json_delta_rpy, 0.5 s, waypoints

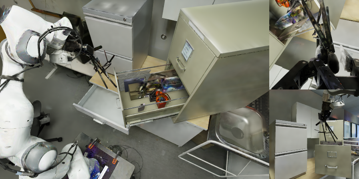R 474 120 640, 59 -26 -77, -6 93 -35, 33. Camera 102 -346 1116, 49 28 -82, 50 -87 0

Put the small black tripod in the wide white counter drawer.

{"arm": {"position": {"x": -0.1, "y": 109.8, "z": -174.6}, "rotation": {"roll": 4.8, "pitch": 8.9, "yaw": 18.2}, "grip": 0.00}}
